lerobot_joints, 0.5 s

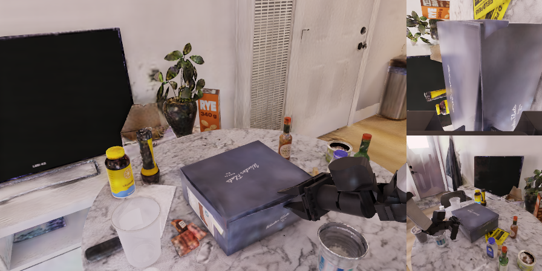R joints 14 109 36 45 23 101, 451 85 121, 88 -18 -44, -43 8 -90, 33. Camera 181 599 586, 66 -60 -45, -69 -72 -4
{"j1.pos": 13.9, "j2.pos": 109.1, "j3.pos": 36.2, "j4.pos": 44.9, "j5.pos": 22.7, "j6.pos": 100.9, "grip.pos": 45}

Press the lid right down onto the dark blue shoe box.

{"j1.pos": 14.0, "j2.pos": 109.2, "j3.pos": 36.0, "j4.pos": 46.6, "j5.pos": 23.0, "j6.pos": 100.7, "grip.pos": 44}
